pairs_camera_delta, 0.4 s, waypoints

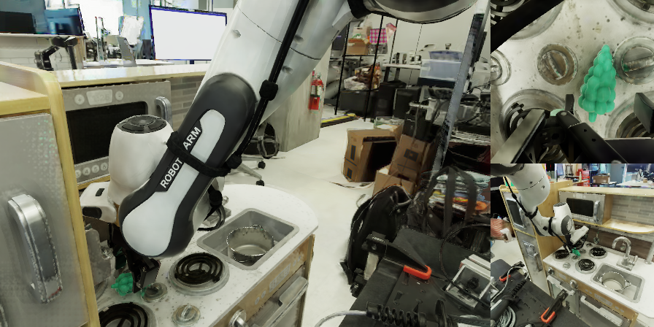R -230 224 642, -24 82 52, 70 51 -50, 60. Camera 496, 4 -93 -36

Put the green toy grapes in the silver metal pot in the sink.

position x=-8 y=+17 z=+11 rotation rx=+0.0 ry=-0.2 rz=+0.2 grip=+1
